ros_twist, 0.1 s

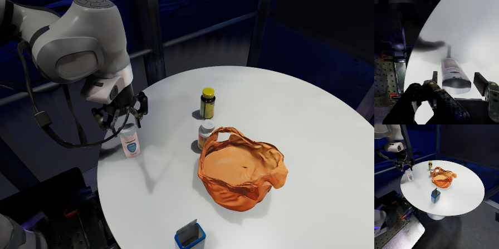R 383 91 105, 0 0 -100, 100 -5 0, 65. Camera 268 -398 617, 37 58 -72, 84 -54 0

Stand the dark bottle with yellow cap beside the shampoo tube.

twist: {linear: {x: 0.053, y: 0.000, z: 0.096}, angular: {x: 0.00, y: 0.00, z: 0.00}}
gripper: {position: 0.067}
